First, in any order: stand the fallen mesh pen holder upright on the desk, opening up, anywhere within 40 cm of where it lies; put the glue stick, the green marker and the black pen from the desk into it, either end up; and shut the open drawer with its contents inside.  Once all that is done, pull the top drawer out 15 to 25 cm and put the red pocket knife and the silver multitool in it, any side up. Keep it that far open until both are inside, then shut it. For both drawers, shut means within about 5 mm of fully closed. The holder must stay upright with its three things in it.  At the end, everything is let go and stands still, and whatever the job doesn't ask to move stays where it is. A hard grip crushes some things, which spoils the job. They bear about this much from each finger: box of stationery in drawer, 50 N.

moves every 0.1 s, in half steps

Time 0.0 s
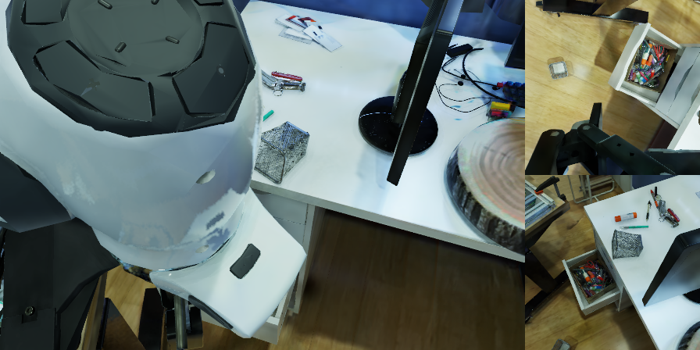C551 R476603296487596523484475595088e376501316

R508500529511498504491
R516500560520498506491
R522498587529496511494
R518496568524496509500
R522498567527494511492
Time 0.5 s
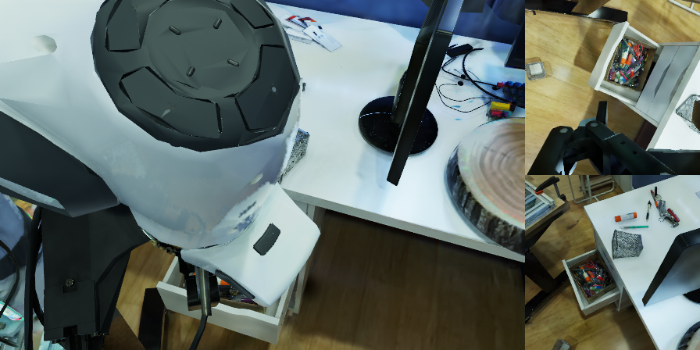C551 R478604306483593533484465592079e381500315

R522498571531494510492
R525500585535494511492
R527514586535496513491
R527526584535496513491
R527538582537498513493
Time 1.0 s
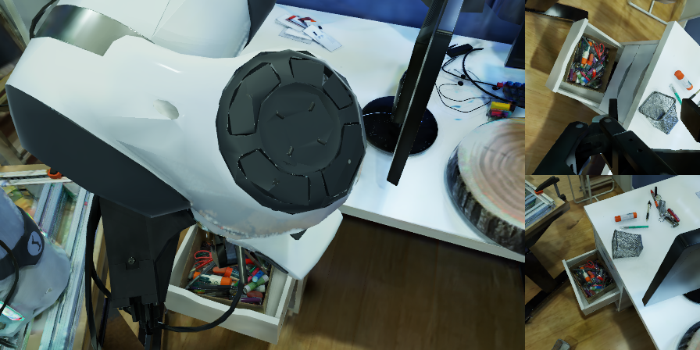C551 R482607322478584550485446583062e392499314

R527546576537500513491
R527552574535500511491
R528556570535502509494
R524540550524502507500
R526542550524502507494
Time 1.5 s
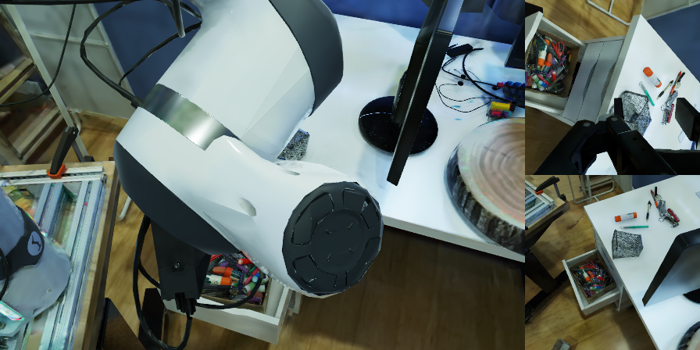C551 R484616335474571565490431572053e407498315

R527542554525504505493
R529548566530506506494
R522538549524504505500
R524544550524506505500
R527546556525508505500
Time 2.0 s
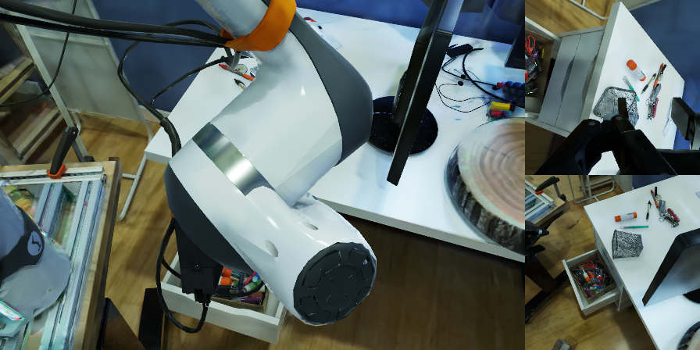C551 R488625346475559576496421561046e423501320

R530550567527510505500
R523540553521506504500
R523546555521506504500
R527546562523510504500
R530552569525514505500
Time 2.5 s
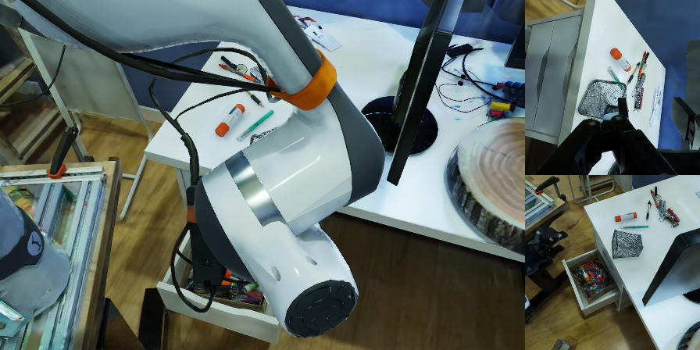C551 R491634357479548585502413549046e437506324

R523542555519510504500
R523546555519510504500
R526548560521514502500
R530552569523518502500
R523542553519512502500
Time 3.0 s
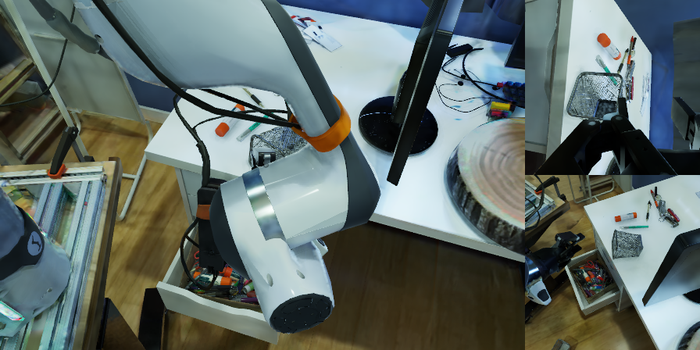C551 R494643368485539591507409540046e447513328

R523544553517514503500
R529546555517518503500
R533546561519520502500
R525540552516516501500
R523538544515516501500
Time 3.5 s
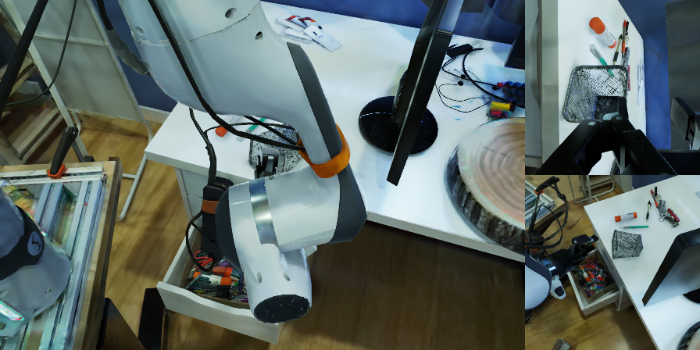C551 R497652378493531595513406532046e457521332

R524532538513516502500
R523524534512514500500
R520518529512512500500
R519514525510510500500
R518512521510510500500
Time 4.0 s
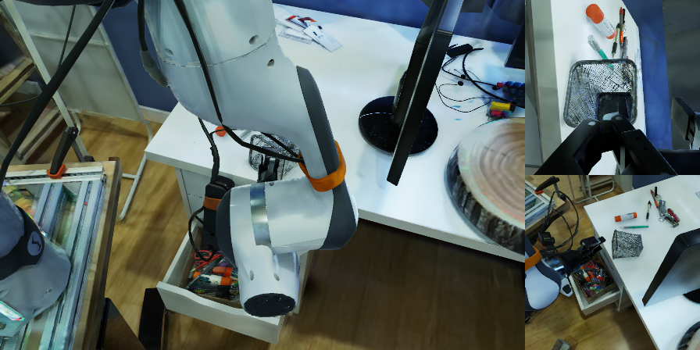C551 R499658385500527596517405527046e462527334

R518510517508510498500
R515508515508510498500
R513506516508508498500
R513506516508508498500
R513504512508506498500
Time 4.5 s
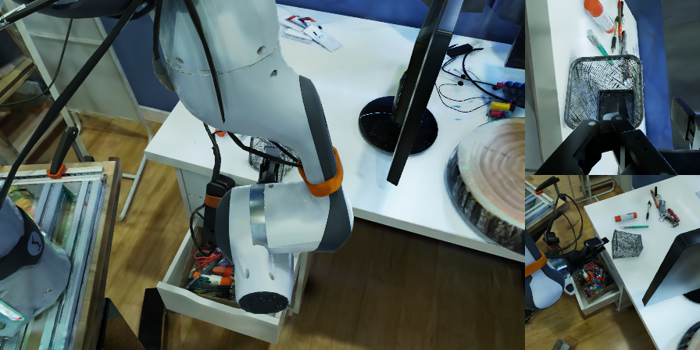C551 R500660388503526597518405525046e463529335

R512500508506506499500
R511498504506504499500
R511494502506504499500
R511494502506504499500
R509494502506504499500
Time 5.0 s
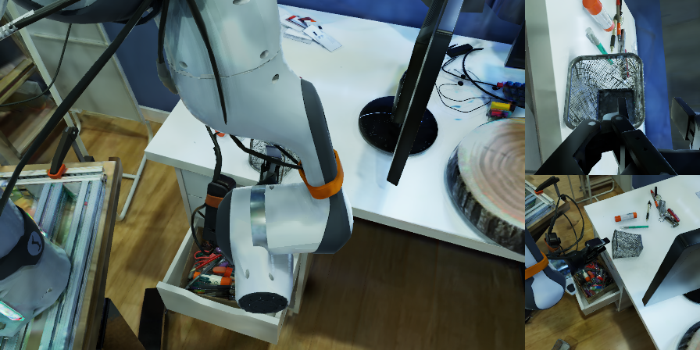C551 R500661389504524597518404523046e464530335

R507496503
R504498501
hold
hold
hold
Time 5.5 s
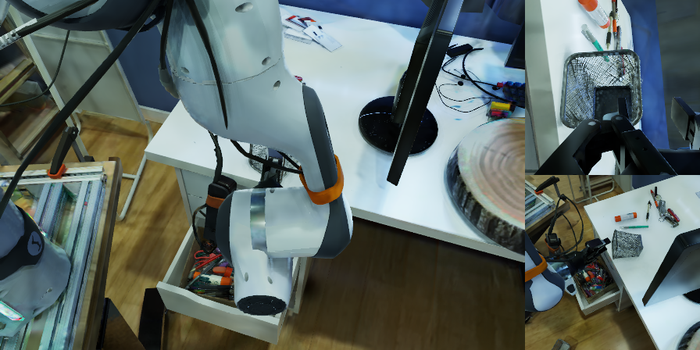C551 R501661389505522597518404521046e465531334

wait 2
R498506521500502500500
R496514544498506500500
R494520560498506500500
R489528565496504501500
R489530559494502499500
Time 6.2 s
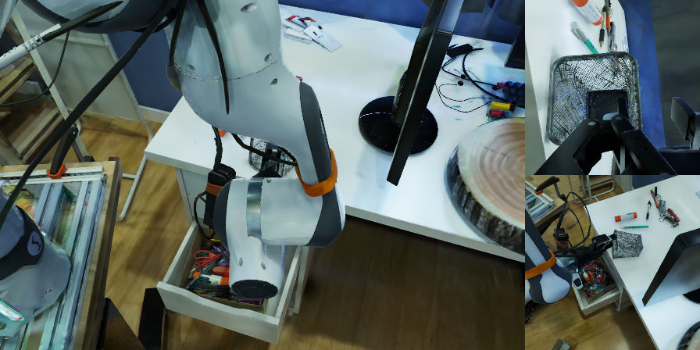C551 R502661397509519598519403517046e465532337

R492530553492500500500
R499526545492500500500
R502524542492498500500
R502522528492498500500
R501520516492498502500
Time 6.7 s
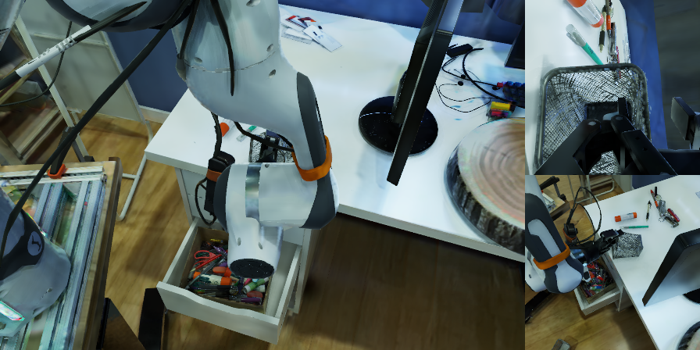C551 R501663406510519598518403517046e466534340

R499518504492498502460
R498516500492500502460
R498514498492500502460
R498514498492500502467
R498510500494498501477
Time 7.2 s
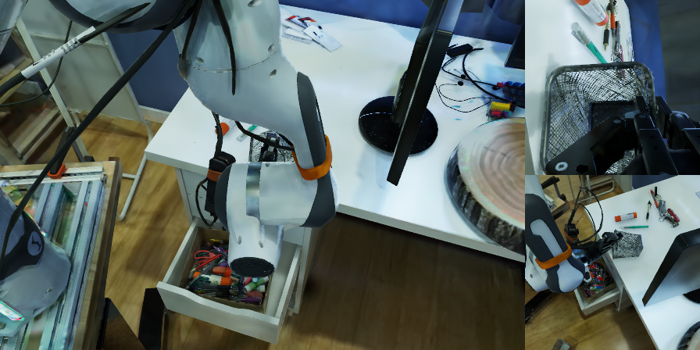C551 R502665406510521597518404519010e466535341

R496506503496498501487
R496504503496498501494
R496504501496500501494
R498504498496500501494
R497504496
R497504496
R497504496
R497504496
R497492495
R496480493
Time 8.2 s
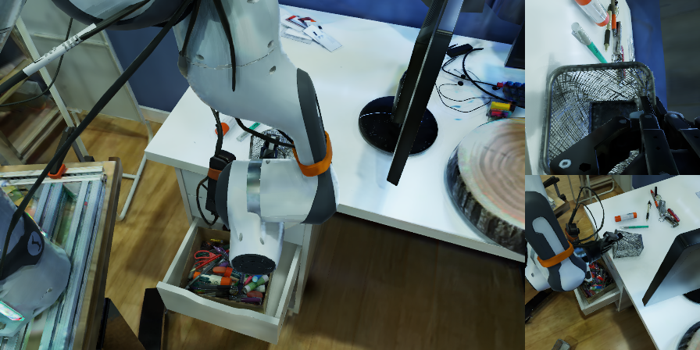C551 R502665406509522597518404520006e465534341

R496452493
R496424493
R495424493
R493436493
R490454492
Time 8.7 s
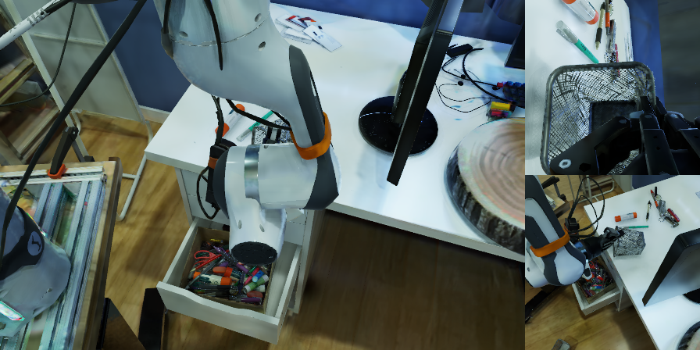C551 R503659406510524597518404522006e461528341

R488470492
R488478492
R491478494
R493478495
R495480497
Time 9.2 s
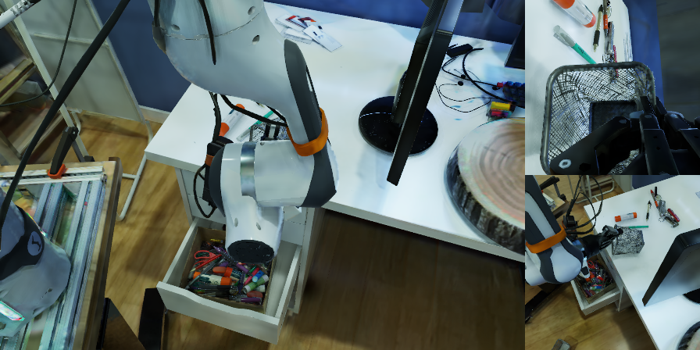C551 R502657406510524596518404522006e460527340

R496484499
R498490498
R498496500
hold
hold
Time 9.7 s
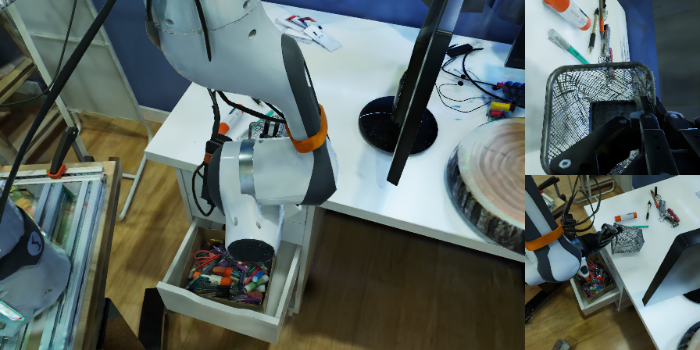C551 R501655405509523597518404522006e459525340

hold
R502504500
R502504500
R502504500
R502506500
R502506500
R502504500
R502504502
hold
